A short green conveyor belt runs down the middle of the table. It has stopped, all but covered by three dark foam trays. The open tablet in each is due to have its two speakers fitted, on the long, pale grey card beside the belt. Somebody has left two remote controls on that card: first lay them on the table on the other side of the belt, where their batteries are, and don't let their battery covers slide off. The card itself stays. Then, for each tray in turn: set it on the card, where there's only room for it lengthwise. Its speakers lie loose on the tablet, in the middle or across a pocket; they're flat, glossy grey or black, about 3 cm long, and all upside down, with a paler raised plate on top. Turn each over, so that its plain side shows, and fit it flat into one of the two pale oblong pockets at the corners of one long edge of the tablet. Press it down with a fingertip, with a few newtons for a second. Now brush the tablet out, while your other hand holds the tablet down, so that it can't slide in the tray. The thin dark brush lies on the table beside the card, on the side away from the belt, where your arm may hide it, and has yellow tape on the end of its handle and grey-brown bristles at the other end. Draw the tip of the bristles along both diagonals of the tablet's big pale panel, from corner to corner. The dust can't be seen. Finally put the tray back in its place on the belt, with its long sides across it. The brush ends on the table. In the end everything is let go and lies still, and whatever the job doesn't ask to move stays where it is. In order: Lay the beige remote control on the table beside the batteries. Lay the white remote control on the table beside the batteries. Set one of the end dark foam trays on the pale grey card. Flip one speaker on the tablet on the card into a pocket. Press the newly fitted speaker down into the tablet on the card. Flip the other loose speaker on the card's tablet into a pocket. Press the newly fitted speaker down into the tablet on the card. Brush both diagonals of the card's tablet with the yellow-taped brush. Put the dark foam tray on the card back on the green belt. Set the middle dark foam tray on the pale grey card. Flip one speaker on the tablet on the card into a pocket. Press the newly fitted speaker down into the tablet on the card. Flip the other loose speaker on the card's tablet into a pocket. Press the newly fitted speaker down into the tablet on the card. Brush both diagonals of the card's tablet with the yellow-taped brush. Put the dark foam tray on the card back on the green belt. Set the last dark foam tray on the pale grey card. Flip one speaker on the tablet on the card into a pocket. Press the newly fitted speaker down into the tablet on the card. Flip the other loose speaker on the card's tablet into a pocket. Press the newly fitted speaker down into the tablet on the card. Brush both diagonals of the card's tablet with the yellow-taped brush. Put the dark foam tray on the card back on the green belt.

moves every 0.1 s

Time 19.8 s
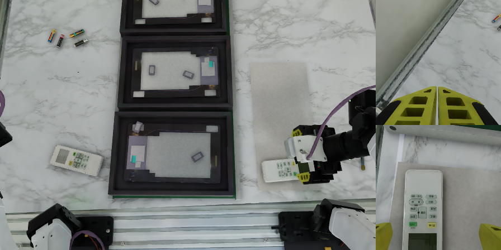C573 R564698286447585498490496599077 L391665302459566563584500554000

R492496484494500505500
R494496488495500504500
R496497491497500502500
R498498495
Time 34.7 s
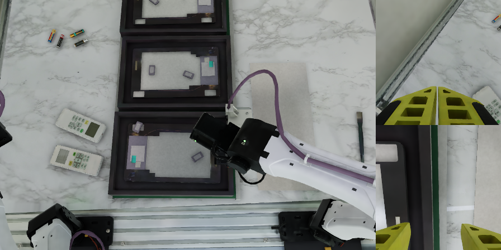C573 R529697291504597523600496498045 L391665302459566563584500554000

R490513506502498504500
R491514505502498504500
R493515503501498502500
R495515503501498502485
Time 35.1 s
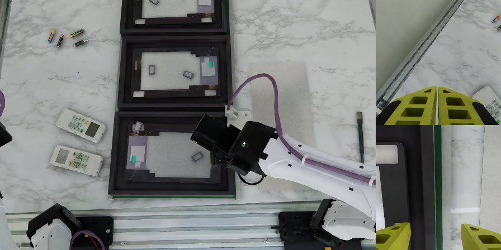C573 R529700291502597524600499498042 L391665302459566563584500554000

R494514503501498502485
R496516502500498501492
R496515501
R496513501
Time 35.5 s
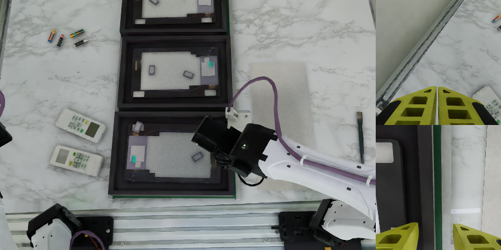C573 R529702291502597524600499498031 L391665302459566563584500554000

R496512501500498501486
R495510502500498501486
R496509501500498501493
R498509500
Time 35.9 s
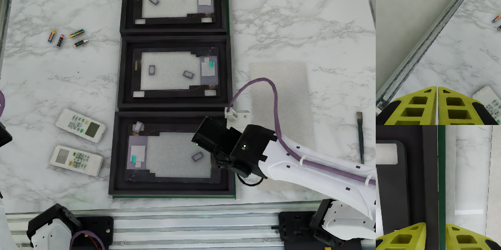C573 R528702291500597525600501498018 L391665302459566563584500554000

R499508500
R499507500
R499506500
R499505500
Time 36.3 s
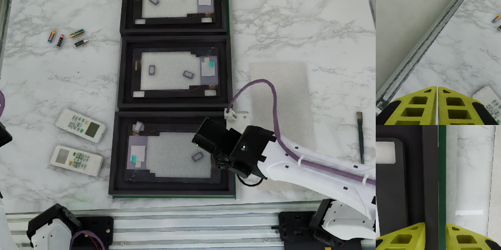C573 R528704291500597525600501499018 L391665302459566563584500554000

R499503500
hold
hold
hold
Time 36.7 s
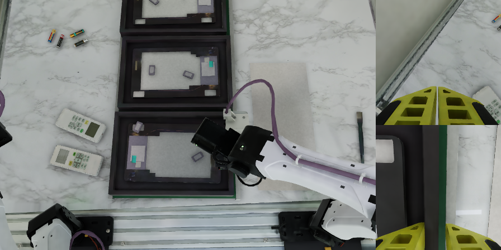C573 R528705291500597525600500500018 L391665302459566563584500554000

hold
R500500500500500500482
R500499500500500500482
R501499500500500499490
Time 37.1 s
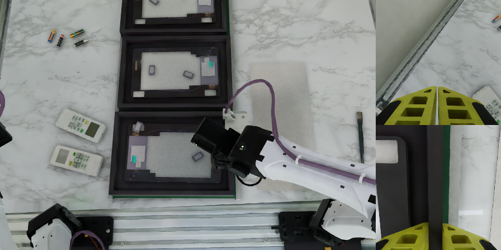C573 R527704291499597525600501500011 L391665302459566563584500554000

R501499500500500499490
R501499500500500499490
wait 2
R503495500500500502490
R504490500500500504490
R505483500500500505490
R506476500500500506490
R504465498500501507490
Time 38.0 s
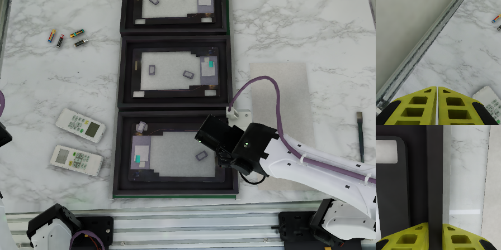C573 R530703292501597524600499500011 L391665302459566563584500554000

R499456498501501508490
R492453500502501510490
R488453503503500512490
R484461505504501513490
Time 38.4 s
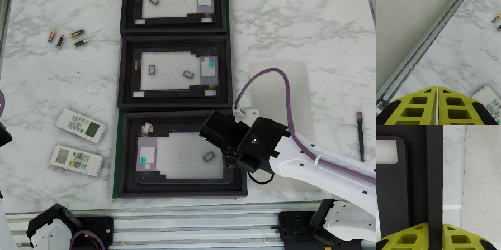C573 R534696290505598521600495500011 L391665302459566563584500554000

R483469505504501513490
R482475505504501513490
R482477505504501513490
R481477506504501514490
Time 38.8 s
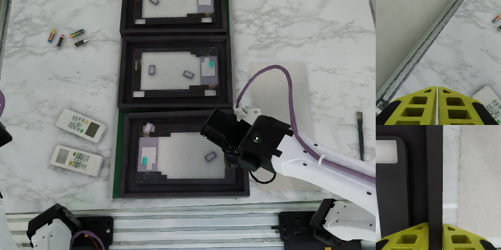C573 R535694290506598520600494500011 L391665302459566563584500554000

R479477507505501515490
R480479507505501514490
R484485506504501511490
R488494505502501507490
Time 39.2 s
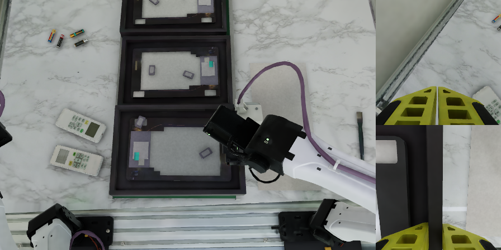C573 R532689290497597523600503501011 L391665302459566563584500554000

R492499504501501504490
R495501503
R497501502
R498501502
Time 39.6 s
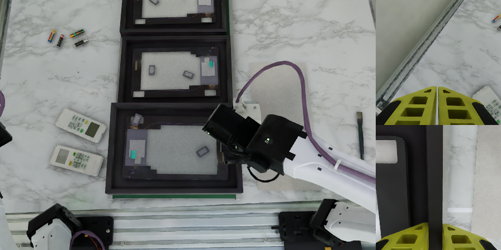C573 R530689291494597524600506501011 L391665302459566563584500554000

hold
hold
hold
hold
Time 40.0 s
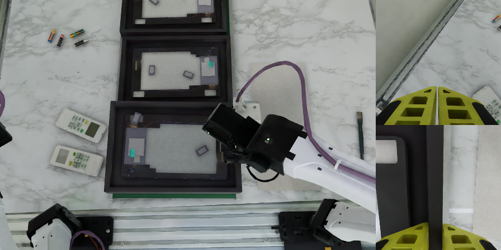C573 R529689291493597524600507500011 L391665302459566563584500554000

hold
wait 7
R514495499500498500490
R527488499500496500490
R541482503500490500490
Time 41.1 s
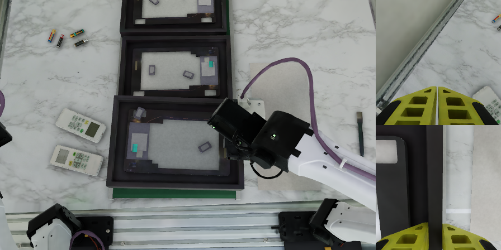C573 R533687294492596526600509498011 L391665302459566563584500554000

R552478504500484499490
R549484509498476497490
R540493511496469495490
R525500515495464495490
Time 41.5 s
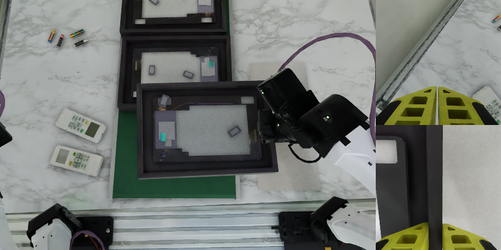C573 R549681302490596528599508508011 L391665302459566563584500554000

R512500519495461497490
R503499524496460500490
R500499526496460502490
R499499527497460503490
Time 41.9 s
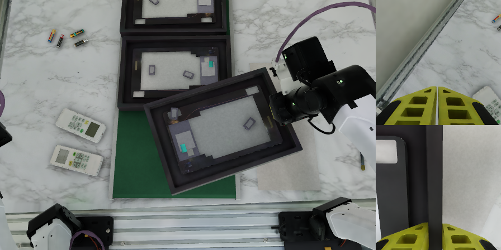C573 R555681312489597523595504532011 L391665302459566563584500554000

R497499529497461504490
R496501528496461504490
R496503526496462504490
R497505524494462505490
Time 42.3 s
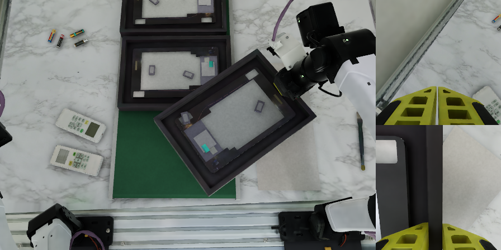C573 R558681327484597521582501558011 L391665302459566563584500554000

R498506521493463505490
R497508518491464504490
R497510513489464504490
R497512507487464504490
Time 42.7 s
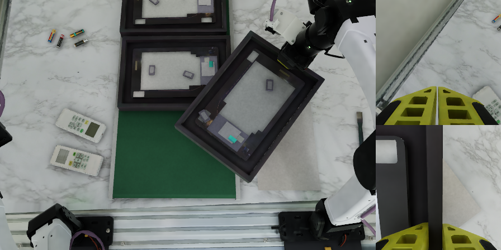C573 R561681347480596520558495581011 L391665302459566563584500554000

R498513502486465504490
R499514493485465503490
R499514484484466503490
R499515476483466503490
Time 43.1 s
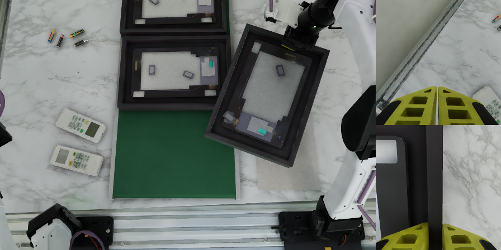C573 R563682358478596518537491593011 L391665302459566563584500554000

R500517471482466503490
R499526468482470503490
R498534466482473502490
R496538462482481503490
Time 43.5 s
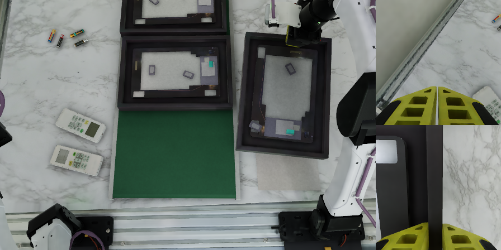C573 R565687361478597512509490599011 L391665302459566563584500554000

R494539462482487503490
R494533462483492504490
R494523465484494504490
R494515467485495504490
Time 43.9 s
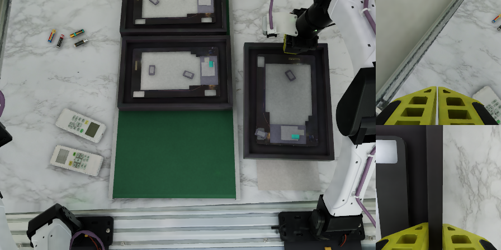C573 R565693360478597509504492600011 L391665302459566563584500554000

R494512466484496504490
R494512465483496504490
R495512463483496503490
R496512464483497503490
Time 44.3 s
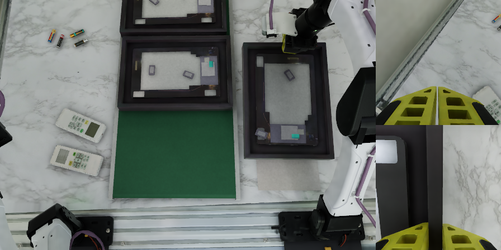C573 R564694360476597509501491600011 L391665302459566563584500554000

R498511465483498502490
R499507470485499501490
R500504474487500500490
R500502477489500499490
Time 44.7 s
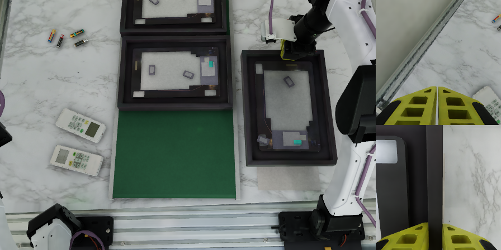C573 R564696356474597501500499600011 L391665302459566563584500554000

R501500482492500499490
R501500486494500499490
R500500490496500499490
R500500494
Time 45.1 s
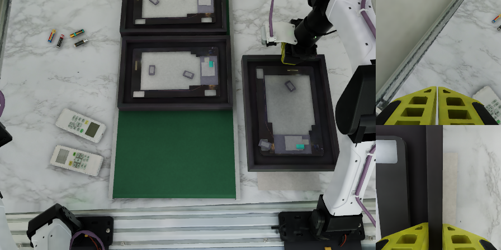C573 R564696352474597496500504600011 L391665302459566563584500554000

R500499496
hold
hold
hold
R501505501
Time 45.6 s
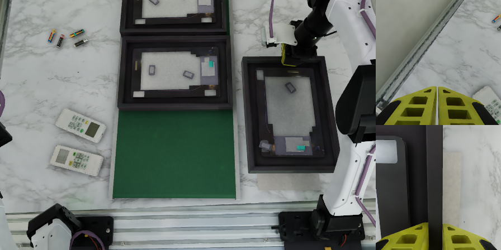C573 R564697351474596495500505600011 L391665302459566563584500554000

R501510502
R501515503502500500490
R501516508505500500490
R500517512507500500490
